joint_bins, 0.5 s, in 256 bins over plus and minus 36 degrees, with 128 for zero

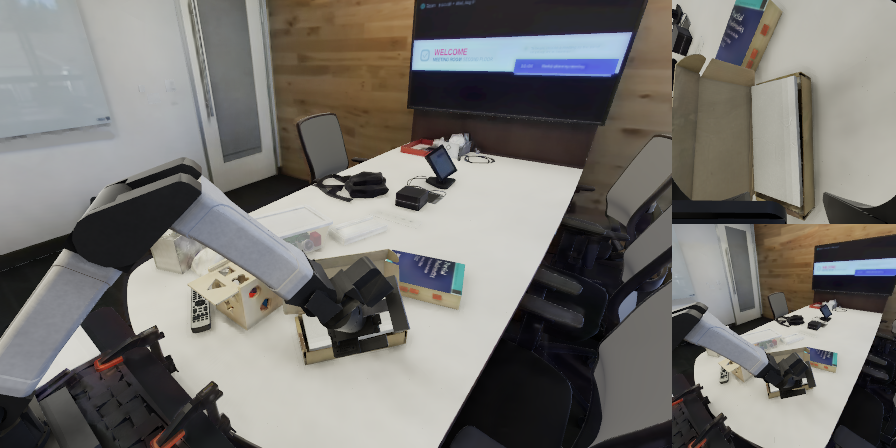R joints -32 133 84 -7 -30 25, 473 -174 151, 68 17 -71, -49 -62 -61, 74. Camera 66 -485 652, 70 55 -46, 62 -78 -1

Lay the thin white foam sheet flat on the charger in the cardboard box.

128 128 127 128 128 128 255
